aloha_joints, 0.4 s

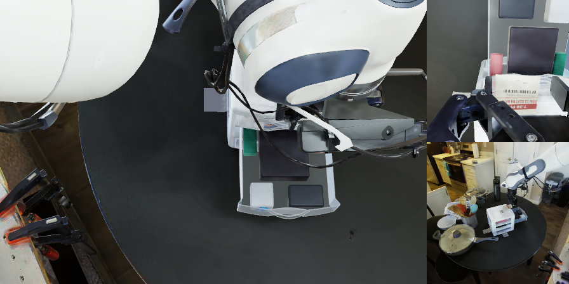R joints -9 21 1 -107 1 127 -71, 619 -93 186, -2 1 -100, -88 47 2, 68. Camera 344 -279 916, 16 30 -94, 88 -48 0
[-0.164, 0.360, 0.015, -1.869, 0.009, 2.214, -1.235, 0.76]

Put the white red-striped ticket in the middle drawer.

[-0.159, 0.375, 0.014, -1.877, 0.006, 2.257, -1.221, 0.76]
